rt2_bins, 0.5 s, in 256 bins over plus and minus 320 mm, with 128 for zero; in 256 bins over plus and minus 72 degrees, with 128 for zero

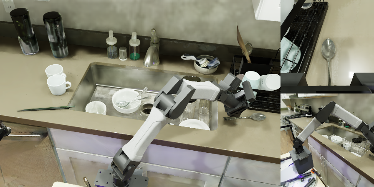R 417 -437 35, 28 -71 -65, -96 -22 -18, 26. Camera -551 -181 993, 72 14 -68, 19 -98 0

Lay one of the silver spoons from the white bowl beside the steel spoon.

0 130 163 144 120 129 135 163
